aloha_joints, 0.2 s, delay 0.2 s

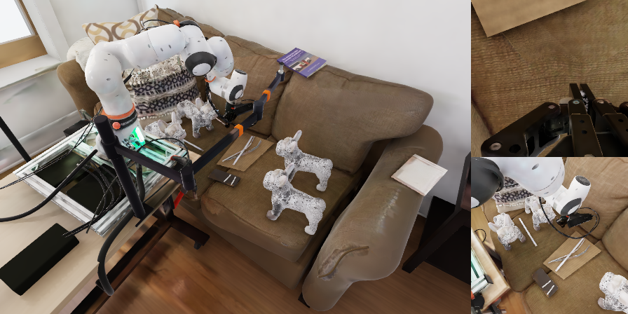R joints -43 73 26 -91 -38 142 -75, 547 -144 77, -16 14 -98, -96 20 19, 6. Camera -531 -898 1138, 59 38 -71, 55 -84 0
[-0.752, 1.278, 0.457, -1.582, -0.671, 2.482, -1.317, 0.07]

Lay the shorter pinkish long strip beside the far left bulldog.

[-0.693, 1.386, 0.418, -1.457, -0.694, 2.517, -1.311, 0.00]
